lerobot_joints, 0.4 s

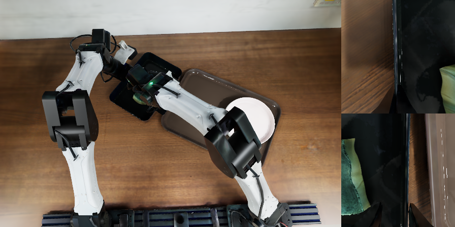R joints 42 133 109 -52 13 79, 404 64 52, 32 -1 -95, -57 -80 -19, 27. L joints -1 140 117 -50 21 30, 537 181 34, 25 -36 -90, -57 -80 16, 3. Camera 70 26 790, 36 -1 -93, -4 -100 0
{"right_j1.pos": 42.1, "right_j2.pos": 132.9, "right_j3.pos": 108.8, "right_j4.pos": -52.2, "right_j5.pos": 13.1, "right_j6.pos": 78.8, "right_grip.pos": 28, "left_j1.pos": -1.4, "left_j2.pos": 140.3, "left_j3.pos": 116.7, "left_j4.pos": -49.5, "left_j5.pos": 20.8, "left_j6.pos": 30.4, "left_grip.pos": 3}

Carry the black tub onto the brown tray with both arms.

{"right_j1.pos": 42.3, "right_j2.pos": 134.8, "right_j3.pos": 108.0, "right_j4.pos": -52.2, "right_j5.pos": 12.9, "right_j6.pos": 79.0, "right_grip.pos": 29, "left_j1.pos": -1.6, "left_j2.pos": 140.3, "left_j3.pos": 116.5, "left_j4.pos": -49.6, "left_j5.pos": 21.0, "left_j6.pos": 30.4, "left_grip.pos": 0}
